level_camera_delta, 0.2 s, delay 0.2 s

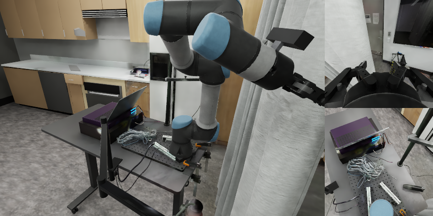R 341 144 394, 89 45 5, 4 4 -100, 85. Camera 746, 0 41 91, 100 0 0

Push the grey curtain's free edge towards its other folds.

R525500494496496496500
